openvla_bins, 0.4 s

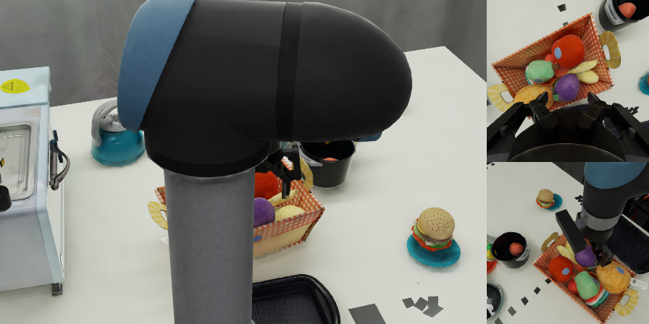R 25 55 1195, 0 79 61, 100 0 0, 85. Camera 915, 0 -79 -61

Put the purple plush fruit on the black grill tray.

128 140 137 128 128 128 255
